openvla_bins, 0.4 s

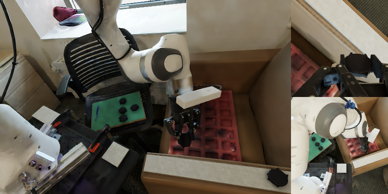R 141 147 591, 18 96 21, -90 24 -37, 46. Camera 545, -19 -68 -71

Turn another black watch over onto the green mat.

94 120 154 150 101 138 18
